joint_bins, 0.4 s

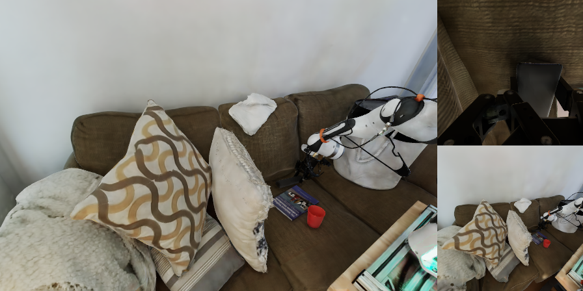R joints -42 89 21 -67 -4 147 -116, 599 -224 25, 8 33 -94, -98 18 -2, 46. Camera 63 743 873, 69 -47 -55, -52 -85 7

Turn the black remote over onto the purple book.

121 92 124 83 160 114 167 16
